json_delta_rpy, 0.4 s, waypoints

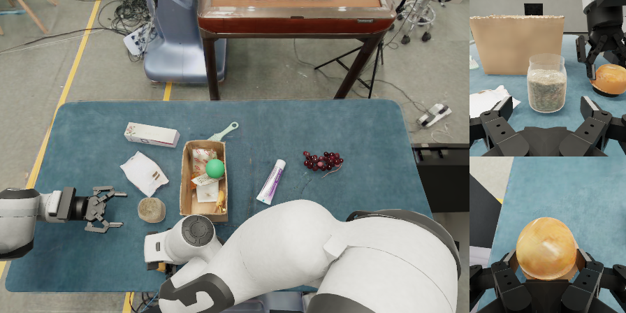R 255 190 41, -15 40 -90, 98 20 -7, 70. L 392 345 70, 7 -96 -26, -100 -7 1, 85. Camera 236 -25 889, 40 2 -92, 4 -100 0

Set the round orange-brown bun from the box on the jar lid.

{"right": {"position": {"x": 0.1, "y": 2.2, "z": -2.4}, "rotation": {"roll": 0.3, "pitch": 0.0, "yaw": 0.0}, "grip": 0.36}, "left": {"position": {"x": 0.2, "y": 0.3, "z": 0.1}, "rotation": {"roll": 0.1, "pitch": 0.2, "yaw": -0.5}}}
